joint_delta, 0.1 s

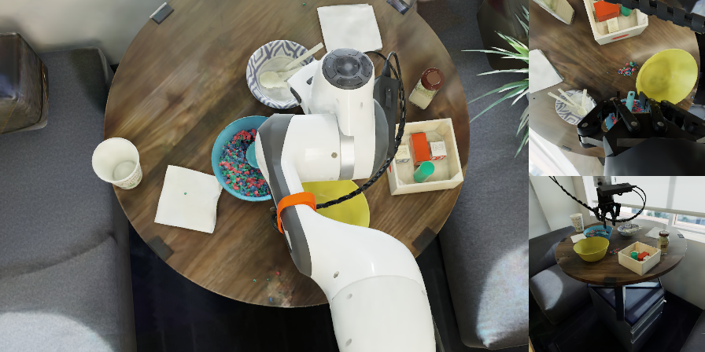R joints -14 18 10 -100 -4 119 -80, 639 -62 131, 0 0 -100, -97 23 0, 47. Camera 299 90 1255, 25 -3 -97, -11 -99 0

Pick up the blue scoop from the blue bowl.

R517496500454505540564499
